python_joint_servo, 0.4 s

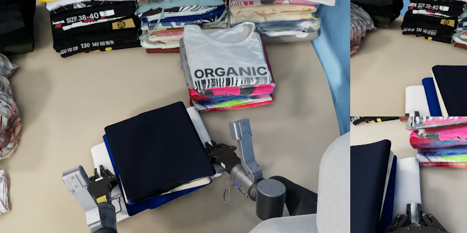R joints 1 15 -55 -103 40 18 -42, 388 70 28, 77 34 -54, 26 -94 -22, 10. L joints 37 -3 -24 -114 -17 17 -12, 340 380 30, 88 15 -45, 25 -95 18, 10. Camera 16 211 873, 49 -5 -87, -10 -100 1
right.servo_j([0.009, 0.266, -0.953, -1.794, 0.690, 0.311, -0.737])
right.gripper.move(0.010)
left.servo_j([0.650, -0.049, -0.419, -1.988, -0.304, 0.291, -0.206])
left.gripper.move(0.010)

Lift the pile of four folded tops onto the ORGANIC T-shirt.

right.servo_j([0.009, 0.268, -0.948, -1.834, 0.701, 0.348, -0.763])
right.gripper.move(0.000)
left.servo_j([0.666, -0.049, -0.420, -2.036, -0.307, 0.338, -0.197])
left.gripper.move(0.000)
